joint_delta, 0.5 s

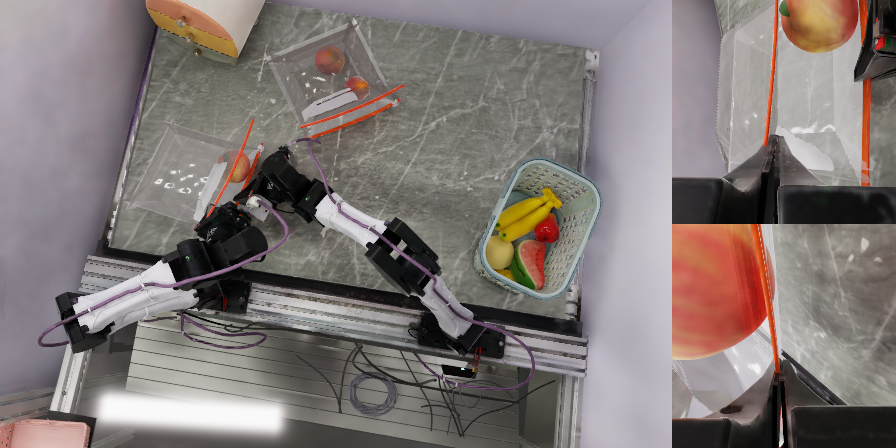R joints 60 133 96 -2 -17 86, 232 262 64, 12 78 -61, -25 -57 -78, 2. L joints -55 39 39 -62 -54 -3, 176 290 174, 83 22 -51, -23 -70 -68, 2. Camera -52 -11 1371, 19 3 -98, 17 -99 0

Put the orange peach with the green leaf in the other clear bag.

R509495561378558478498 L454472485496457496499
